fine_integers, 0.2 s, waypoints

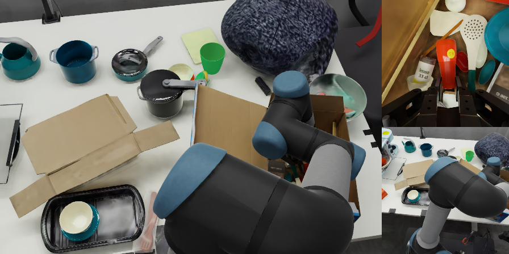R 497 -303 45, -22 -29 -93, -11 96 -27, 19. Camera 3 67 1052, 54 -7 -84, -12 -99 0
49741,-30253,4457,1185,-28697,4104,1925

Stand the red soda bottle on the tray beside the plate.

51636,-28308,12251,1174,-28718,4146,0
